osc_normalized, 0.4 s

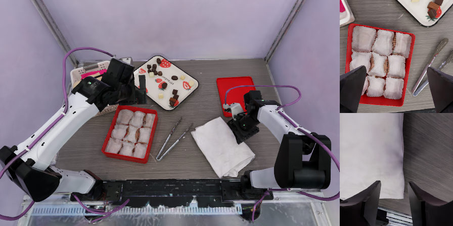R 213 -317 55, 9 9 -99, 52 -86 -2, 42. L 305 144 247, 64 -10 -76, -3 -99 10, 89. Camera -113 -8 858, 50 1 -87, -1 -100 -2

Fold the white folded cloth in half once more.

[0.004, 0.001, -0.104, -0.001, 0.001, 0.004, 0.09, 0.000, 0.000, 0.000, 0.000, 0.000, 0.000, -1.00]
